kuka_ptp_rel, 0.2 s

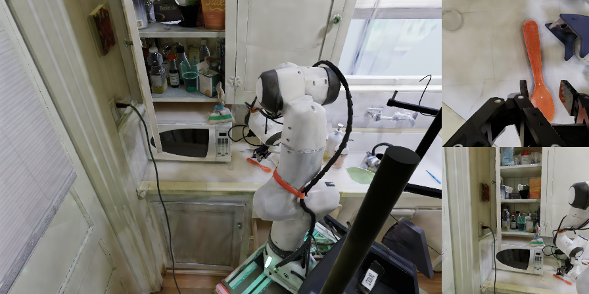R joints -31 9 -5 -144 58 165 89, 390 -319 73, 34 -2 -94, -4 -100 0, 41. Camera -235 494 940, 60 -51 -62, -65 -76 0

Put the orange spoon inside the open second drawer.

PTP_REL {A1 -0.15, A2 3.05, A3 0.93, A4 1.97, A5 4.08, A6 0.86, A7 -3.41}
